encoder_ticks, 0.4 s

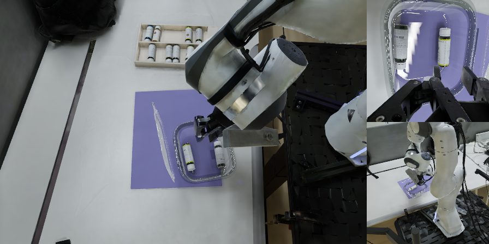R joints 22 10 -7 -148 140 178 -50, 401 46 114, 38 10 -92, 89 24 39, 31. Camera 436 378 842, 3 -46 -89, -100 -7 0
2300,2159,1967,359,3641,4071,1478,31

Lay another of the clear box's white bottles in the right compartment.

2355,2305,1911,441,3736,4004,1403,31
